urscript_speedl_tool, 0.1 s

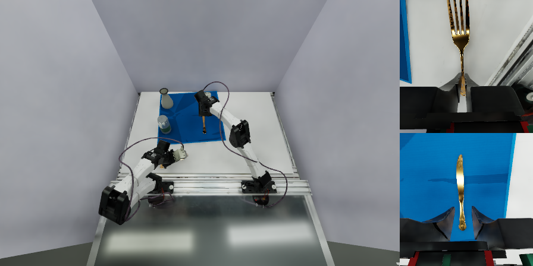R 32 890 670, -1 84 54, 100 -1 3, 37. L -188 938 333, 35 89 28, 38 14 -91, 8. Camera 972, 0 86 50, 100 0 0

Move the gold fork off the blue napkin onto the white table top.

speedl(in_tool([-0.004, 0.001, 0.003, 0.00, 0.00, 0.00]), a=5) # right
rq_move(145) # right
speedl(in_tool([0.000, 0.000, 0.000, 0.00, 0.00, 0.00]), a=5) # left
rq_move(255) # left
